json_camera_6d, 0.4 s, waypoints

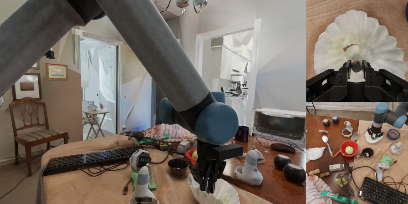R 172 270 475, -2 100 9, -91 2 -41, 22. Camera 354, 2 -100 -9
{"arm": {"position": [0.172, 0.270, 0.475], "rotation": [0.407, 0.085, -0.909, -0.913, 0.021, -0.407], "gripper": 0.022}}

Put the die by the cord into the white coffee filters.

{"arm": {"position": [0.172, 0.272, 0.475], "rotation": [0.406, 0.087, -0.910, -0.914, 0.019, -0.405], "gripper": 0.004}}
